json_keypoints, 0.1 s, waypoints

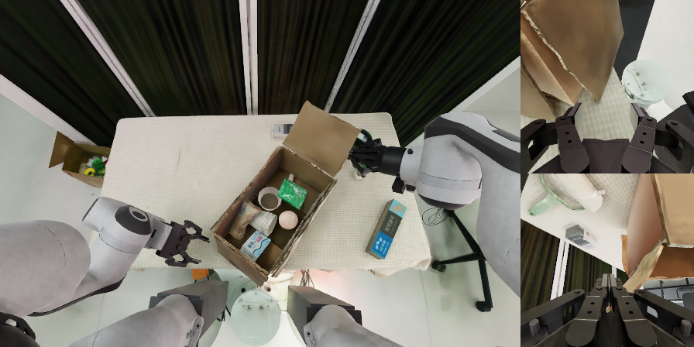R 497 -253 226, 40 71 -58, -87 50 0, 1. L 209 181 69, -20 -66 -72, -96 29 0, 55. Camera 178 -16 864, 36 3 -93, 6 -100 -1
{"right": {"points": [448.8, -337.4, 295.8, 506.3, -258.0, 225.9, 487.8, -247.4, 226.0]}, "left": {"points": [233.6, 259.9, 156.0, 173.1, 191.7, 69.4, 245.0, 169.8, 69.0]}}

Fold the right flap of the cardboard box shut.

{"right": {"points": [406.6, -295.1, 333.7, 458.5, -223.2, 252.2, 440.8, -213.2, 252.3]}, "left": {"points": [233.8, 259.5, 147.2, 174.3, 190.7, 60.4, 245.8, 169.2, 60.6]}}
